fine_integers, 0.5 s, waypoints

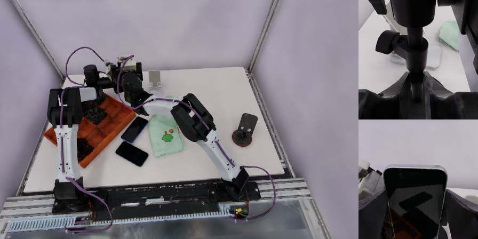R 514 123 240, 97 19 14, 20 -98 -9, 72. L 555 130 97, 17 -98 -4, -99 -17 -1, 16. Camera -203 -71 835, 57 -4 -82, -7 -100 0
51444,12287,23984,-19304,-900,-21991,7158,55483,13013,9686,13626,-11552,13203,1595

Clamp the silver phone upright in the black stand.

50557,14672,24358,-18433,-1295,-21266,8590,55603,13396,9592,13933,-11324,13246,0
